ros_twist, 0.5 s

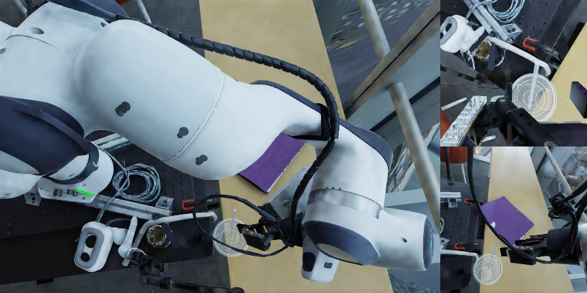R 445 -195 241, -59 21 -78, 74 52 -42, 66. Camera 371 -241 913, 3 32 -95, 100 -10 0

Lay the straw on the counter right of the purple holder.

twist: {linear: {x: -0.048, y: 0.016, z: -0.064}, angular: {x: 0.02, y: 0.01, z: -0.01}}
gripper: {position: 0.036}
